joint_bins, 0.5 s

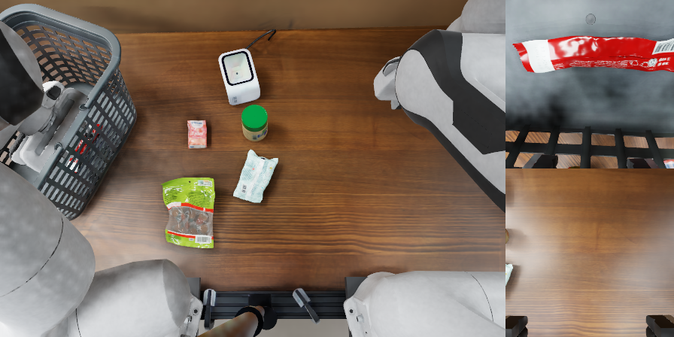R joints -1 -37 -1 -158 1 120 44, 335 -257 338, 0 2 -100, -2 -100 -2, 78. L joints 15 22 19 -133 -29 121 34, 361 445 108, -21 -51 -84, 92 -38 0, 44. Camera 26 26 902, 32 2 -95, 0 -100 -2

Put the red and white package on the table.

128 128 128 128 128 128 128 255 125 138 123 123 119 170 127 147
